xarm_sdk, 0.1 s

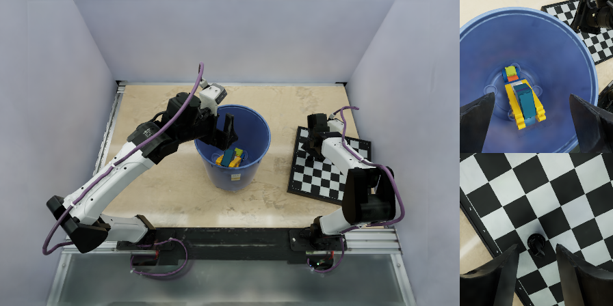R 329 -330 72, 43 -39 -82, -66 -75 1, 44. L 261 30 326, 58 -64 -50, -62 -75 24, 86. Camera -157 16 958, 48 -1 -88, 0 -100 1
right.set_servo_cartesian([329.1, -330.3, 72.3, 179.4, -35.4, -40.7])
right.set_gripper_position(432)
left.set_servo_cartesian([261.3, 30.4, 326.2, 154.1, -56.1, -17.5])
left.set_gripper_position(850)

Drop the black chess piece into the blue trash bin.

right.set_servo_cartesian([328.8, -329.8, 52.7, 179.6, -34.0, -39.2])
right.set_gripper_position(435)
left.set_servo_cartesian([302.9, 41.9, 372.7, 123.7, -48.0, 11.2])
